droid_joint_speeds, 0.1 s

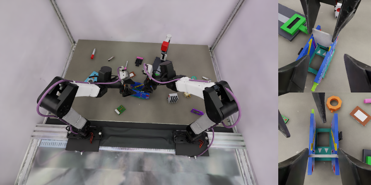R joints 32 89 48 2 -38 -27, 284 -24 110, 19 85 -50, 97 -23 -2, 56. L joints -26 88 31 34 52 16, 263 37 114, 16 -96 -24, -98 -18 4, 69. Camera -192 -1 869, 49 1 -87, 4 -100 2

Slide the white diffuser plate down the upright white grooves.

[0.00, 0.01, -0.01, -0.01, 0.00, 0.00, 0.52, 0.00, 0.00, 0.00, 0.00, 0.00, 0.00, 0.22]
